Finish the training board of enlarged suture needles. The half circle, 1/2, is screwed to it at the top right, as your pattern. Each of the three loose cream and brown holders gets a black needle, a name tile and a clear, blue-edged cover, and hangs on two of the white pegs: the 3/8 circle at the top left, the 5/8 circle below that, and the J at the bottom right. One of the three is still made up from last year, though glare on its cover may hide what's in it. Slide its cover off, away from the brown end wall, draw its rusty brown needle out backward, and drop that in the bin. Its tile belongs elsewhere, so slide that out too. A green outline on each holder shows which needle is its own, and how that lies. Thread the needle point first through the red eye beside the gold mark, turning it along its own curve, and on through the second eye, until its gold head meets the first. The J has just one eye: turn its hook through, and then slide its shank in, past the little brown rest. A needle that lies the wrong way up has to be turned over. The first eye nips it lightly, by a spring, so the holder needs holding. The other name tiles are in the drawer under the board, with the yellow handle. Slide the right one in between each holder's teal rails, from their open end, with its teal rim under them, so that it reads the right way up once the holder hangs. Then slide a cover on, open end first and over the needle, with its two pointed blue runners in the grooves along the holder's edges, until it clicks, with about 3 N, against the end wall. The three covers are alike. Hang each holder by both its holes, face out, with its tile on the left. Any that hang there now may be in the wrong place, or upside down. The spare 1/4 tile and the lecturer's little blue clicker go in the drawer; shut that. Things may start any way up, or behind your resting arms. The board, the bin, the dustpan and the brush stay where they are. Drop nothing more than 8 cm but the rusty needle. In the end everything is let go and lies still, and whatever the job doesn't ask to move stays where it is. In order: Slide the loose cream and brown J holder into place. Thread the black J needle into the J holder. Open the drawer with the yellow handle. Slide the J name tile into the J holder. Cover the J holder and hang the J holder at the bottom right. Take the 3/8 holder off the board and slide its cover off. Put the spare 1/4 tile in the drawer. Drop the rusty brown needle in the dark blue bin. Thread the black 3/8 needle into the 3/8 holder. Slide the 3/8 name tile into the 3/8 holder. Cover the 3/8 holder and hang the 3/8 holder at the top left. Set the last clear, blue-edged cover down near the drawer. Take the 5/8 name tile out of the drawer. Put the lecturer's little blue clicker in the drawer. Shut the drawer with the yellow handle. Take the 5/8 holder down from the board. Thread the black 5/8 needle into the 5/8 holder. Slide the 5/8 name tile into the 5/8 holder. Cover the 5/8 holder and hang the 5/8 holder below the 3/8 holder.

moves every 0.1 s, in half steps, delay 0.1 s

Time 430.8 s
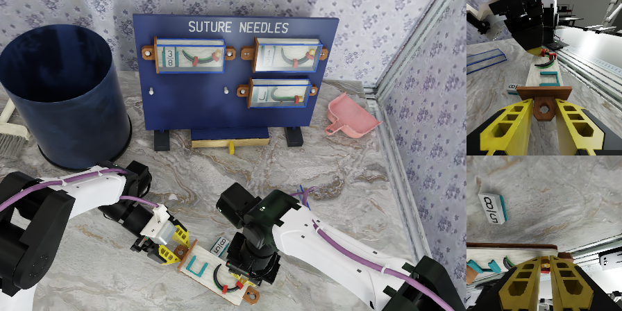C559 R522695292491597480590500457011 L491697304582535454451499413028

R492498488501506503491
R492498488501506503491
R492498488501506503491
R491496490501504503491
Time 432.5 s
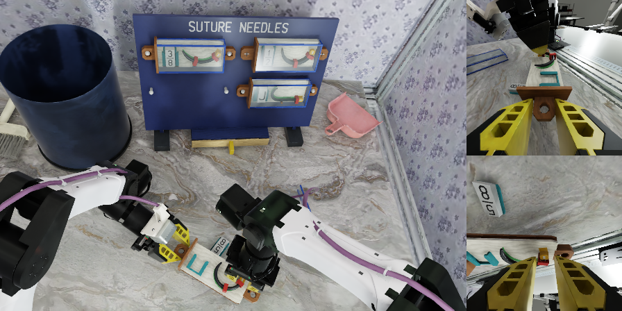C559 R521693290489597476591500458024 L491697305582535455452500412028

R510424513507500499500 L500500496
R513442510506502496500 L500500496
R515468506504502495500 L500500496
R514482508502502494500 L500500496
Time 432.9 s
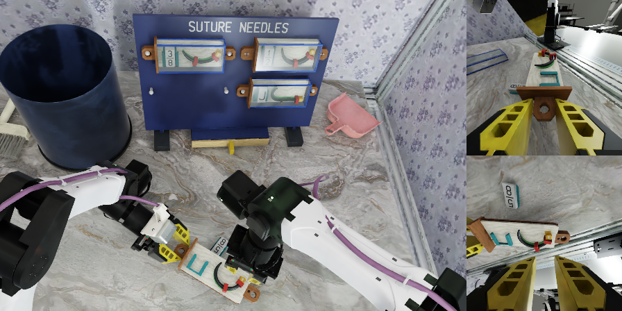C559 R520683292487597478591503459024 L491697305582535455452500412028

R511488509504502495500 L500500496
R510488513506502496500 L500500496
R507490514506502496500
R507490514507502499500
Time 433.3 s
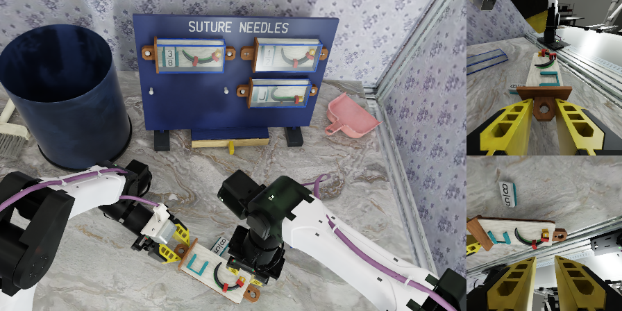C559 R521682291488597477591501459024 L491697305582535455452500412028

R507492514505502498500
R507496509
R504496506
hold
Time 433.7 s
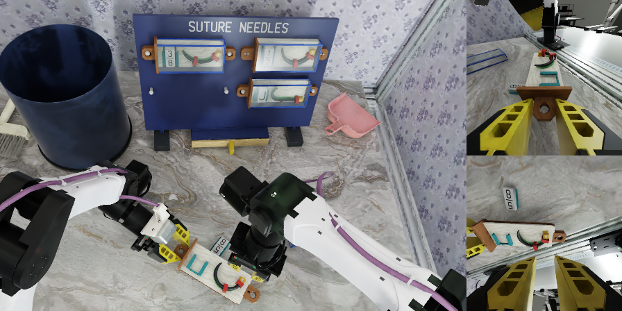C559 R522681293489597479591501458024 L491697305582535455452499412028

hold
hold
hold
R498502504501494503500 L486500507500494500490
R496504505503488503500 L471500516497490501490
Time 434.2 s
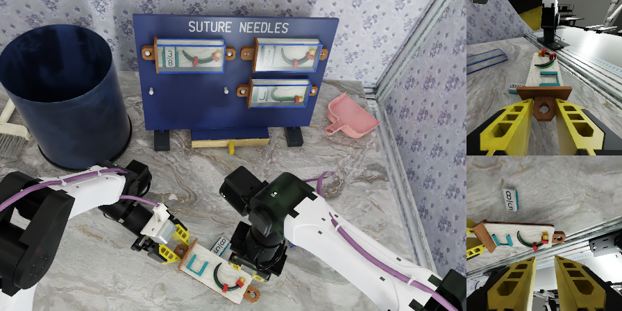C559 R522681293489597479591501458024 L491697305582535455452499412028

R493506512506466507500 L439500531497478501490
R489510517508448512500 L412502543497468501490
R484516523511428515500 L383504557497458501490
R482522527512416518500 L368502566500454500490
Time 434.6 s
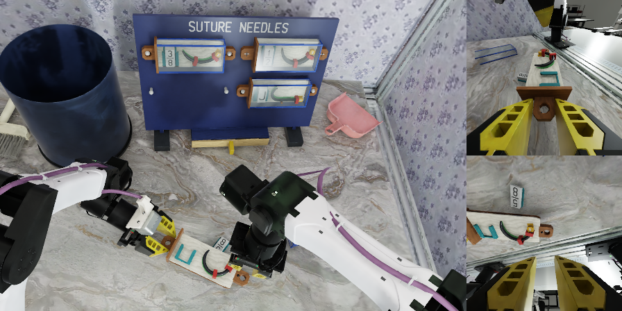C559 R522680293489597480596506473024 L481697311587535465464497407028

R479528530514406519506 L362504570502452501490
R475530533516402520506 L361504567502452501490
R472530536517398522505 L373506559504458502490
R470530539517398522500 L384506553504462502490
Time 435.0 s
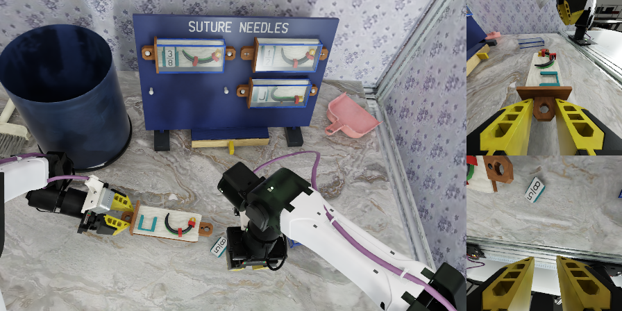C559 R521682295490597480598514517030 L458696324594534493493498400028

R470532539517396522500 L401506549502468501490
R470532539517396522500 L410506549502470501490
R470532539516396524500 L427508543500476500490
R470532539516396524500 L439514535496478500490
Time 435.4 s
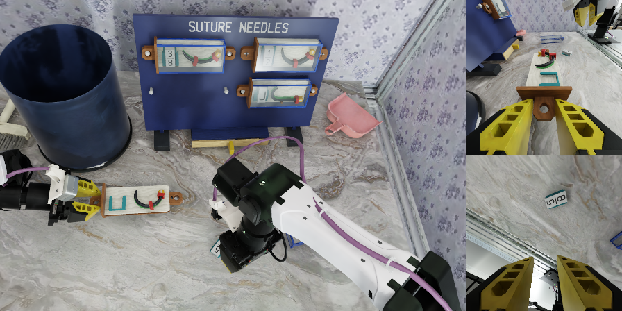C559 R519684299490598480572521566031 L440695333593535514515502401028

R470532539516396524500 L456518527494484499490
R468532539516396524500 L467520521492486499490
R468532539516396524500 L480522517494492499490
R468532539517396522500 L487522516496494500490
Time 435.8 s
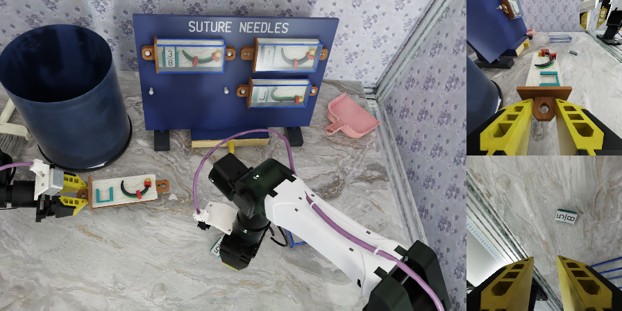C559 R517686302490598481536521591031 L435694335592535519521500402028

R469534537517396522500 L489522515
R469534537517396522500 L490524513
R470534535517396522500 L490524513
R470534535517396522500 L490524513
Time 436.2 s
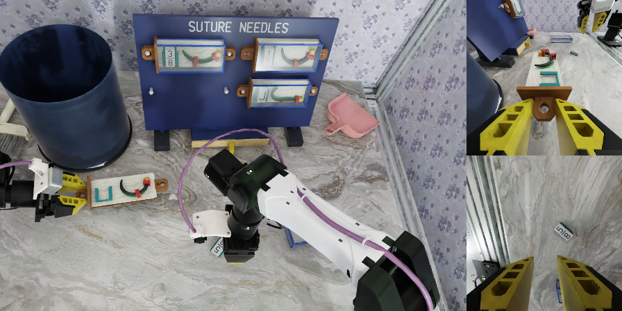C559 R515688306490598483486516598031 L435694335592535520522499402028

R471534533515402521500 L491522511
R471534531513408521500 L492516508
R475532528510420517500 L496508505
R476530525509430515500
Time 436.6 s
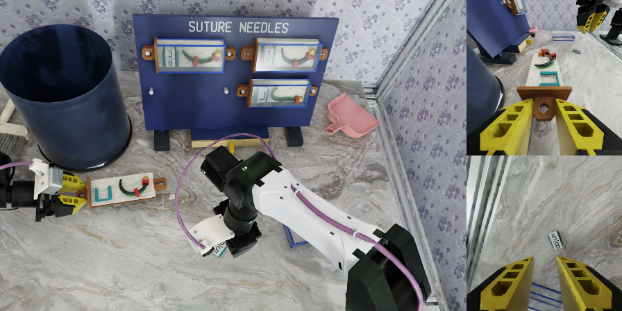C559 R513690310490598484438506579031 L434697337591535521523499403028

R478528521505446513500
R480526516504458510500
R484526513503474508500
R485524511501484507500
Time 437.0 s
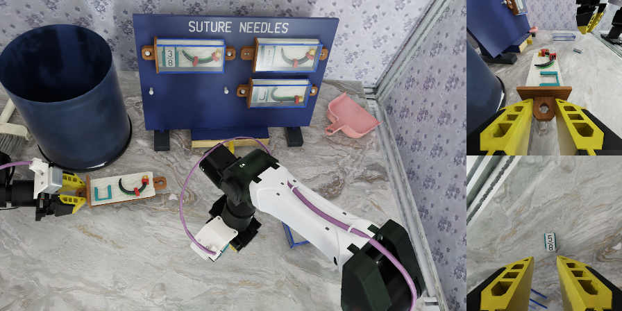C559 R513691311489598484423502564031 L434697337591535521523499403028

R485524511500492504500
R485524509498496504500
R486524507
R486524507
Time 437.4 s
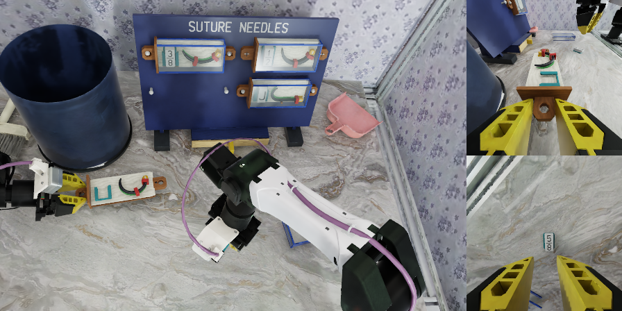C559 R512691312489598485420500560031 L434697337591535521523499403028

R487522505
R490514502
R494506499
R495502496
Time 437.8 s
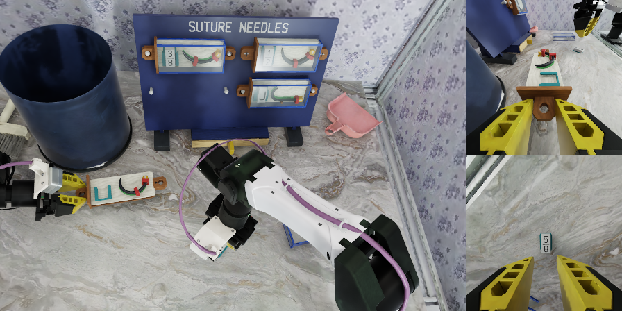C559 R511694313489598485420500560031 L434697337591535521523499403028

R498502495
R498502495
R499502493
R498502495
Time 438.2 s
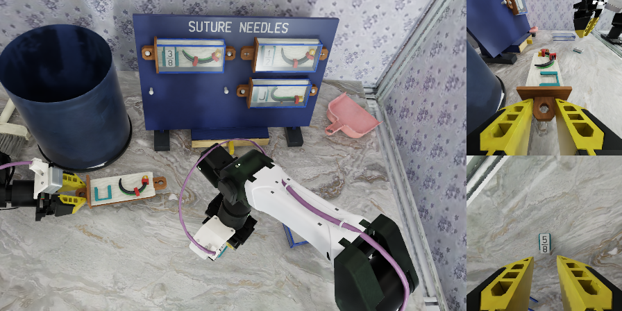C559 R511694313488598485420499560031 L434697337591535521523499403028

R500502496
R502502496
hold
hold
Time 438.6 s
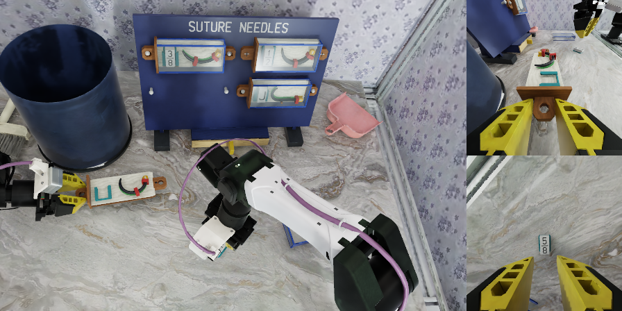C559 R510694313487598484420499560031 L434697337591535521523499403028

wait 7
R500514500500500500507
R498528504502500501507
R497542507502500501506
R495548511
R493544512
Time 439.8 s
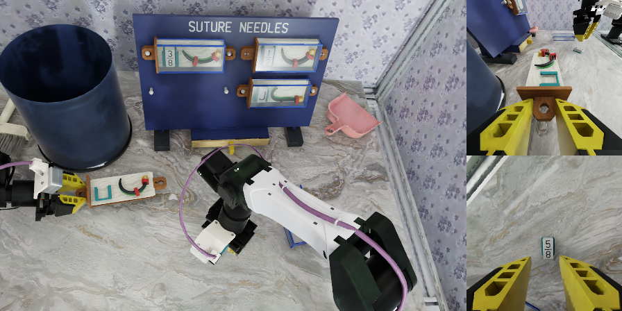C559 R511698312489598483420501560039 L434697337591535521523499403028

R493534512
R492526514505498504500
R492524514505498504500
R493524510
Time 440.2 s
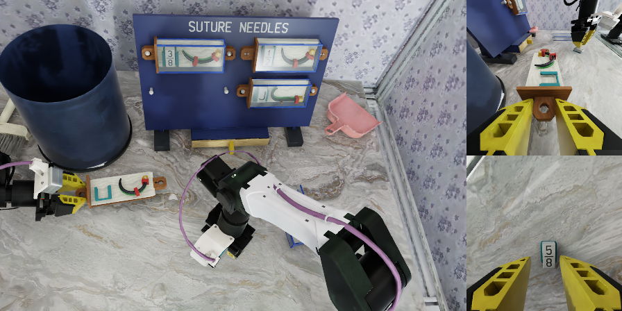C559 R511704312489598483420501560039 L434697337591535521523499403028

R497524507
R494514508
R494508508
R494504508
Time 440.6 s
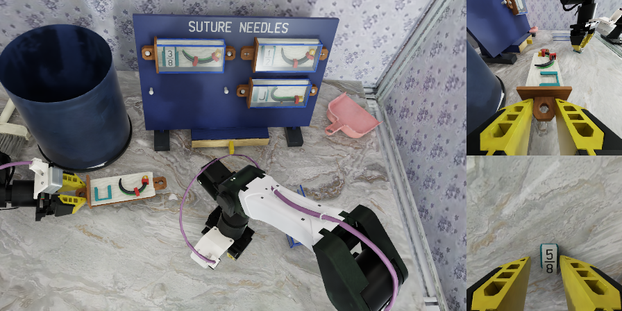C559 R512707312489598483419501559039 L434697337591535521523499403028

R495502507
R497502507
R497502507
R498502506
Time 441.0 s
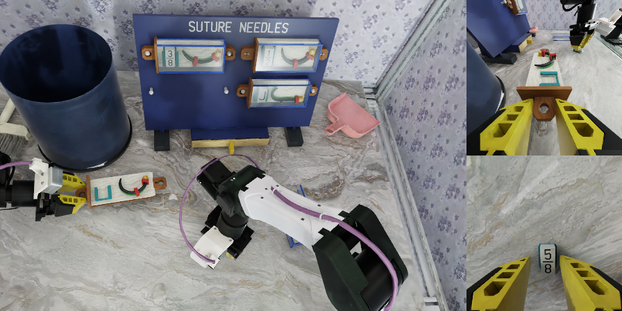C559 R511707312488598484419500559039 L434697337591535521523499403028

R498502504
hold
hold
hold
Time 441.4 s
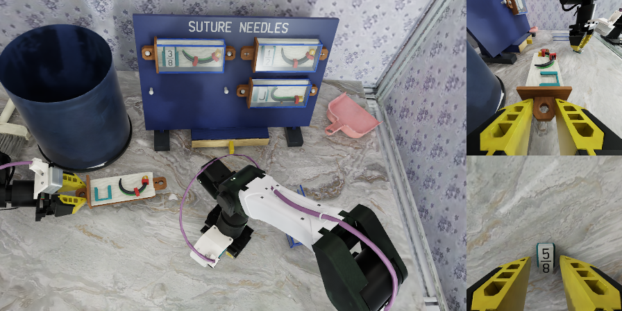C559 R511707313487598484419499559039 L434697337591535521523499403028

R500500500498502499469
R500500500498502499469
R500500500498502499484
R500498500499500497490
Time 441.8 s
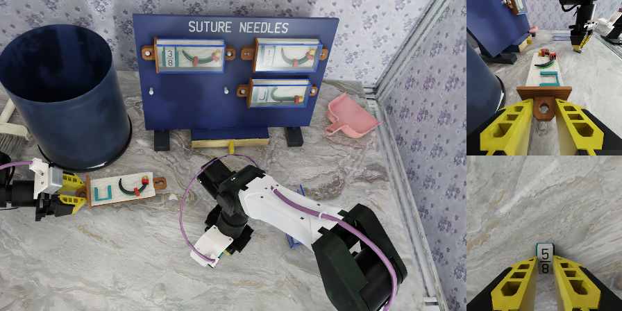C559 R511707313487598484419499559019 L434697337591535521523499403028

R500498500499500497490
R500498500501500498490
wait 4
R504478495499500497490 L510500487498504499490
R508458491495500496490 L522500474494508498490
R510420491 L545500450496518498490
R513390490499498497490 L565502428498526499490
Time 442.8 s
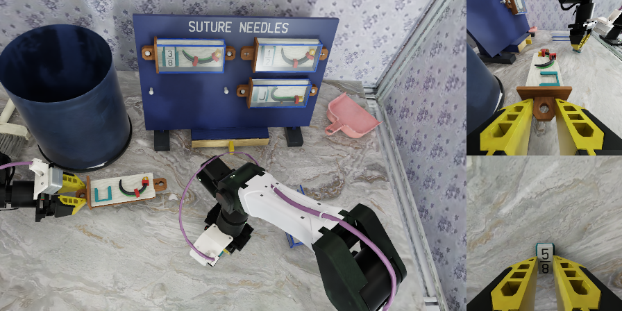C559 R511705313488598483419501559019 L434697336592535520522498402028

R523386477501518492490 L590502410503536499490
R533390464503538488490 L600494408508540501490
R542402457503564482490 L602484417514540502490
R541416461505582478490 L603478426519540502490
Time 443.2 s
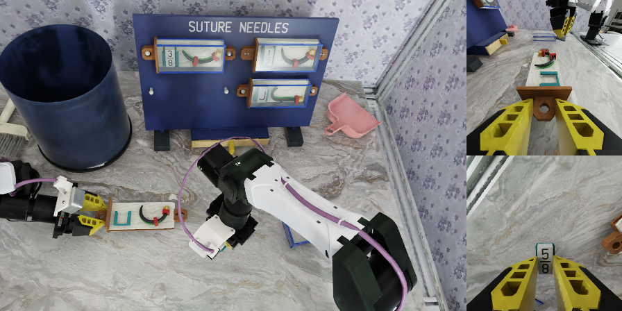C559 R512692312489598483426503567019 L448700323594534502504493400028

R535430465508592477490 L605480438520538500490
R529438469508600477490 L606486445520538498490
R526444474509604478490 L607488452519536497490
R525448478510608481490 L609486459515532495490
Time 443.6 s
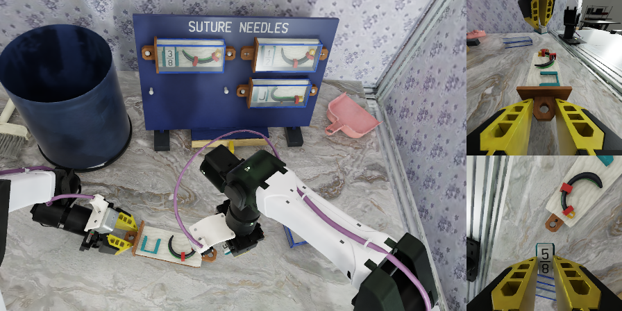C559 R516684306495599487466510593019 L468699310591535477477497403028

R520450484516608483490 L603484472510526496490
R515450489519608486490 L597480482509522495490
R511454494521610487490 L582478496507516494490
R508456497522610490490 L573476507508512492490
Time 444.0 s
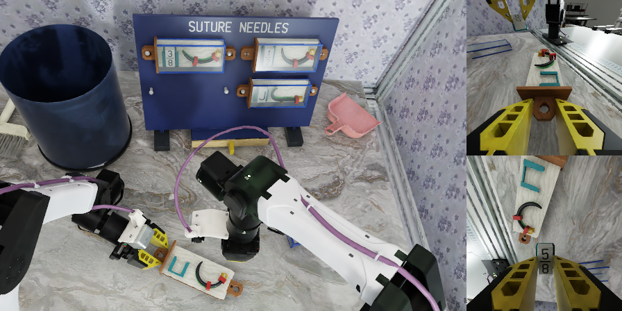C559 R517681304499600491510509599019 L482700303586536463462496408028

R504460502523610492490 L555480513506508492490
R500462504526610496490 L541486511503504493490
R498466510528610496490 L526490511501502492490
R495468513529610499490 L518492510501500492490
